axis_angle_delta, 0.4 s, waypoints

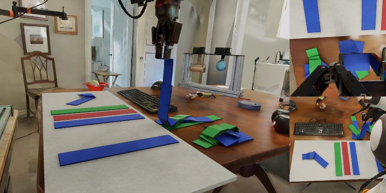R 535 -122 243, -6 -3 -100, 4 100 -3, 49. Camera 199 -654 249, 46 86 -22, 89 -46 5

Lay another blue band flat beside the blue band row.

position: -16.5 0.8 -5.2; rotation: 0.28 0.96 0.07 9.2; gripper: 3.6
